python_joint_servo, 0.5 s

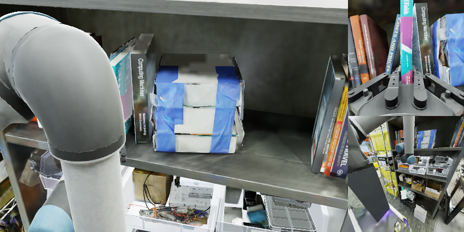R joints -207 -29 119 -281 -53 14, 615 -1 62, 97 17 16, 19 -97 -13, 22. Camera 45 -403 460, 82 34 -47, 38 -92 0
arm.servo_j([-3.621, -0.514, 2.078, -4.904, -0.928, 0.245])
arm.gripper.move(0.022)

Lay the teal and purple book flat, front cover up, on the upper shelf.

arm.servo_j([-3.683, -0.523, 2.160, -4.998, -0.870, 0.263])
arm.gripper.move(0.000)
